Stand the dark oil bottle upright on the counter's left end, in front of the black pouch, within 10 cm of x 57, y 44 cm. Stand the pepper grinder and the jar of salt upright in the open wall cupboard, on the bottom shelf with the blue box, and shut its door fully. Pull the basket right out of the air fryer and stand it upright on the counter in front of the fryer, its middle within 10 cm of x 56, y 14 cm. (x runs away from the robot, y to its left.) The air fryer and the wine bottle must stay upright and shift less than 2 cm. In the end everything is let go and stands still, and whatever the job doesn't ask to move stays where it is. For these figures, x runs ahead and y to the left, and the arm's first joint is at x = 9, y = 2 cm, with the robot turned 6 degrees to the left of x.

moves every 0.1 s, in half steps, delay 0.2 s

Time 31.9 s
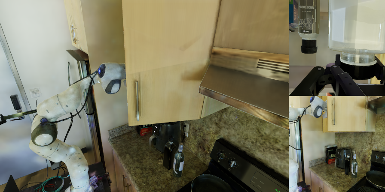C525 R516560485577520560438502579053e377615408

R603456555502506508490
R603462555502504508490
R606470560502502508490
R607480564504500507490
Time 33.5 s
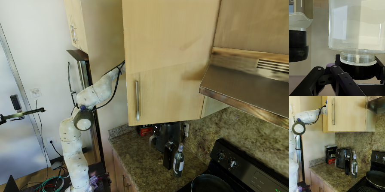C525 R550561504576522561438502578053e411616432

R510528508
R506528509
R502524510
R498518511
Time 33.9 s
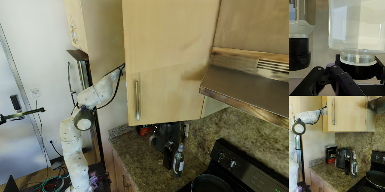C525 R552564504577522560438502579053e411617432

R494512511503498504490
R492508512503496504490
R492508512503496504490
R494508509
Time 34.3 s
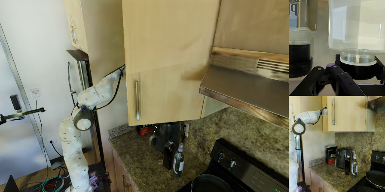C525 R552565505577522560438502578053e411616432

R497506507
R498504502
hold
hold
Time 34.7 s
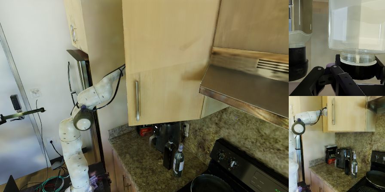C525 R552566506576522561437501578053e410616432

hold
R502502500500500502527
R502502500500500502527
R502502500500500502527
R502504502500500502519
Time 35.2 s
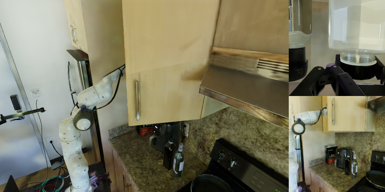C525 R551565505576522561437500578060e410616432

R507512505498500502511
R509516506
R509516506
R509514504
